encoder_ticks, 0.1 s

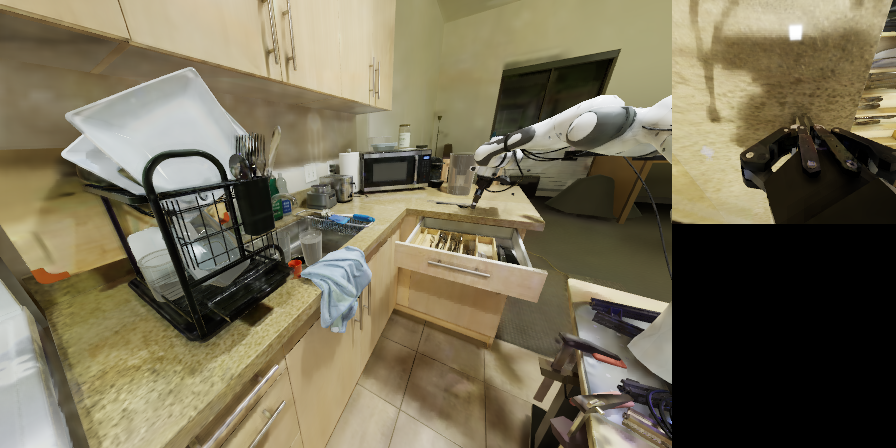R joints -62 54 14 -61 -2 119 -57, 500 -617 22, 17 3 -99, -10 100 2, 6. Camera 327 672 382, 63 -69 -36, -75 -66 -5
1346,2668,2204,1349,2022,3402,1397,6

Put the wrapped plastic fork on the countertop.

1345,2660,2204,1334,2023,3407,1398,0
